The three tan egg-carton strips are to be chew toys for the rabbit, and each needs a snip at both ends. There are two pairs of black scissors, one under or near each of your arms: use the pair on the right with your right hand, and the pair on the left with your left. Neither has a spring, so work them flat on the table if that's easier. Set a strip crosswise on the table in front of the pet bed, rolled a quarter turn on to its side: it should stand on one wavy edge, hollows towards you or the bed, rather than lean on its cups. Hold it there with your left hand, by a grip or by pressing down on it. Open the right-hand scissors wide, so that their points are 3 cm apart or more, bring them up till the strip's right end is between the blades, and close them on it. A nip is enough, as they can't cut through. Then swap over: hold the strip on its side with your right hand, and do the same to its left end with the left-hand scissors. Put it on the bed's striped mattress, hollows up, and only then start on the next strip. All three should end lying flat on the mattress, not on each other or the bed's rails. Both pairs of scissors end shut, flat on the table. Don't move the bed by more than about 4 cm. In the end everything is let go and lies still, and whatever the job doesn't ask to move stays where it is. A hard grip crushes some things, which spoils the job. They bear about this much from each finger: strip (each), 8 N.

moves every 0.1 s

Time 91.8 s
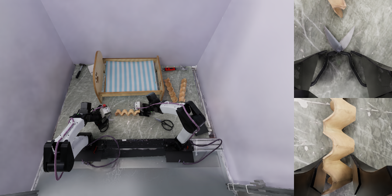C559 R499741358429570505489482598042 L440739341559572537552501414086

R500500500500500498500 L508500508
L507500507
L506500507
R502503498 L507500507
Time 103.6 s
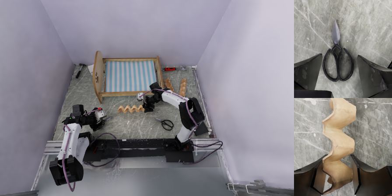C559 R506731360432572485487509599042 L436729334560568542546513412074

R503492472473499500500 L530483498511503499511
R502489473473499501500 L526490502511499500500
R502487473472499501500 L525493507511497502500
R501487479477500502500 L521492509512498502500
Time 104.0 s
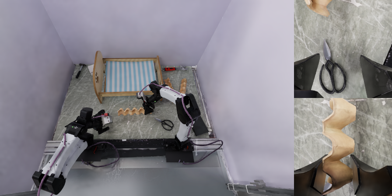C559 R506730355434568468487532594042 L448726329566564540532524408080

R501488480479500502500 L523486514517496501500
R502487479481499502500 L523483520520493500500
R500487484484499502500 L522484517518495499500
R500489489489500503500 L527480518521496498500
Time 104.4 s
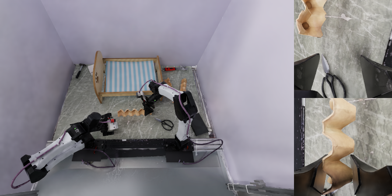C559 R506729352434564459487544589042 L456724328567561542524536410080

R501490490492500503500 L528477523523493497500
R501490492494500503500 L526481518519496497500
R500491493495500503500 L531478517521497496500
R500491494496500503500 L533472521524496494500
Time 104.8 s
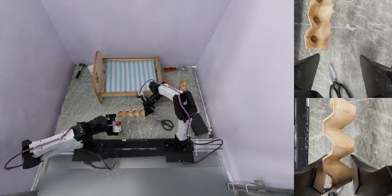C559 R506729351434562457487547587042 L464723330567557548518550415080

R499492496497500503500 L530474516521498494500
R499494498 L534473514522500494500
R499496499 L535470515525501493500
R500498500 L542470513527504494500
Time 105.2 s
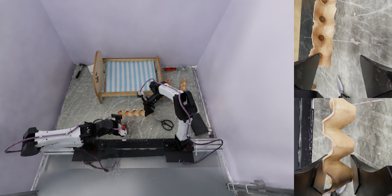C559 R506727350433559455486549586042 L473720330569550552512563423080

L542474511527505495500
L533473513523503493500
L528473513522503491500
L524472512520502489500
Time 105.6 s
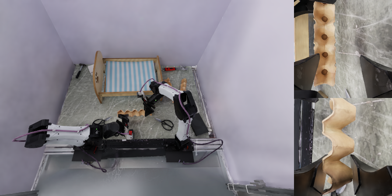C559 R506727350433559455486549586042 L482721332571544554503576435080

L523476509518503490500
L519480507516502492500
L516478506513501491500
L514479506512501491500
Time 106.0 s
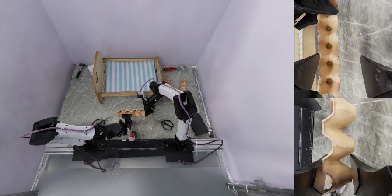C559 R506727350433559455486549586042 L487721333574538555500582443080

L513481506512501492500
L512484506511501493500
L512485505511501493500
L509483504509500492500
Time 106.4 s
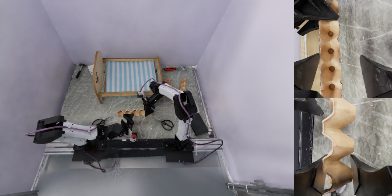C559 R506727350433559455486549586042 L490721334576535555498586449080

L506482503507499492500
L504481503505499492500
L503482502504498492500
L502484502504498493500
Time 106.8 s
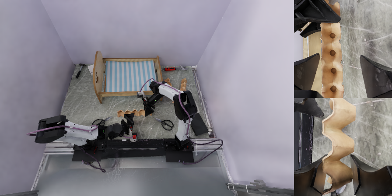C559 R506727350433559455486549586042 L491720335577533555498587451080

L502484502504498493500
L502486502503498494500
L501489502502498495500
L500492502501499497500
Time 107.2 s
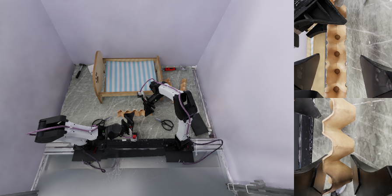C559 R506727350433559455486549586042 L491718335577528557502588453080

L500495501
hold
hold
L500503500
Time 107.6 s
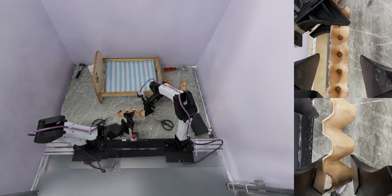C559 R506727350433559456486549586042 L491716335578526557504589454080

L500503500
L500503500
L500502500
L500503500
L500503500
L500502500
L500502500
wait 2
L504502508498501502500
L509502516495501503500
L510505523496501502500
L513503524497502500500
